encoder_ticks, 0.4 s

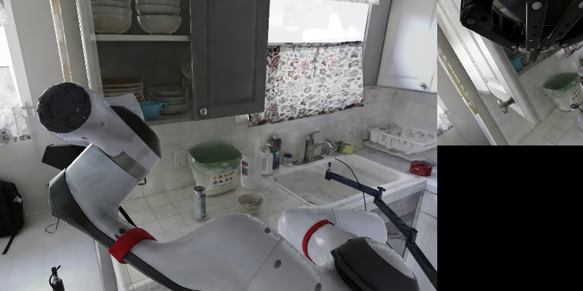R joints -36 -82 58 -110 24 113 73, 334 432 780, 87 -29 -40, -46 -77 -44, 0. Camera -382 548 995, 81 -48 -34, -51 -86 0
1634,1110,2710,797,2321,3339,2882,0

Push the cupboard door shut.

1446,1132,2759,1061,2292,3217,3045,0
